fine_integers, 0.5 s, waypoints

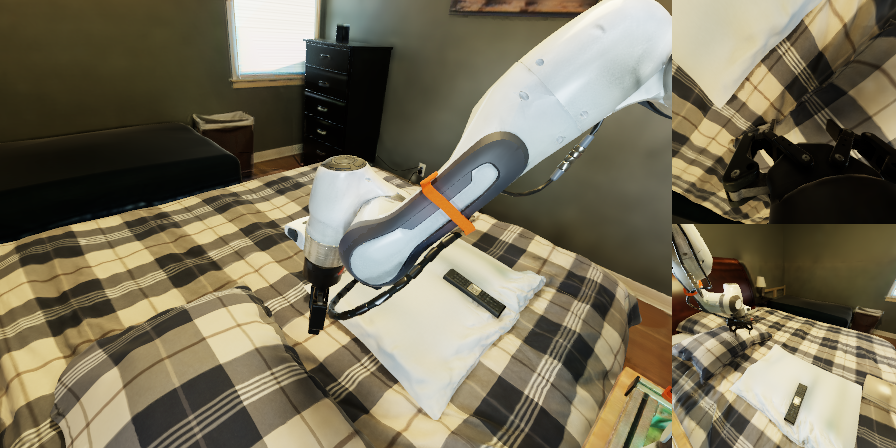R 568 260 236, 7 5 -100, -78 62 -2, 88. Camera 192 553 758, 64 -56 -53, -63 -78 7
56804,25961,23602,-13312,27555,282,8780

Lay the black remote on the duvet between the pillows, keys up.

49768,4246,23034,-8326,29074,156,8800
